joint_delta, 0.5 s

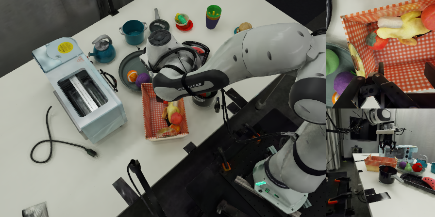R joints 15 6 1 -128 -2 136 -27, 522 137 156, 2 -2 -100, -70 72 -3, 64. Camera 113 469 1059, 35 -29 -89, -65 -76 -1

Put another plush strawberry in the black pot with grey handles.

R512408517357475559389501
